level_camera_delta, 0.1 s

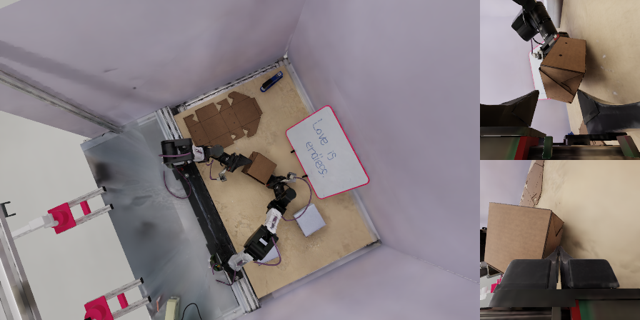R 158 1470 58, -21 38 90, 69 71 -14, 0. L 39 1391 114, 87 22 -44, -20 98 9, 88. Camera 1490, 0 100 9, 100 0 0

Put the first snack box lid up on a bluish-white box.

R500500500 L501507500505503507501
